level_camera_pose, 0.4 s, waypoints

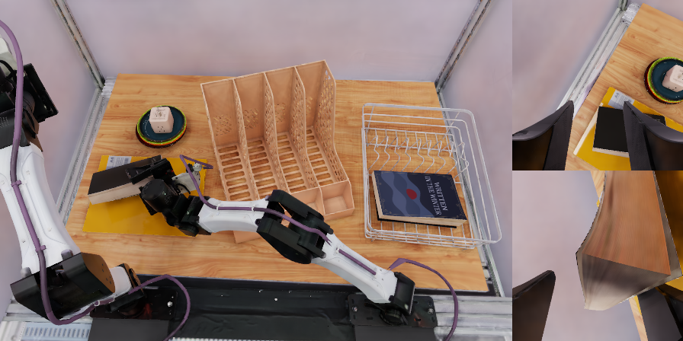R -325 856 494, -53 32 78, 16 95 -28, 79. L -466 577 515, -40 44 80, 89 -1 45, 45. Camera 953, -1 85 52, 100 2 0
R419714374447532578516595472079 L383644379460544580589499545045

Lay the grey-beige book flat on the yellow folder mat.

R421723371450546574525589462084 L383644379460545580589499545045
